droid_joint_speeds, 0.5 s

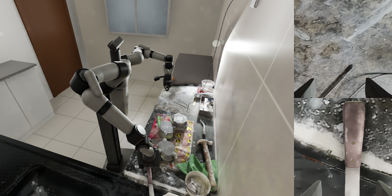R joints -47 111 -69 -112 -12 -17 -48, 275 -460 96, -1 0 -100, 98 20 -1, 45. L joints -14 84 -7 -136 -15 -57 -85, 365 221 146, 0 -1 -100, 0 100 -1, 42. Torso joints 680. Base. Camera 309 -890 803, -8 82 -56, 100 10 0

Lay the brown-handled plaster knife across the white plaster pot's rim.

[0.08, -0.08, 0.02, 0.10, -0.02, 0.01, 0.08, 0.51, 0.00, 0.00, 0.00, 0.00, 0.00, 0.00, 0.00, 0.53, 0.000, 0.000, 0.000, 0.000]
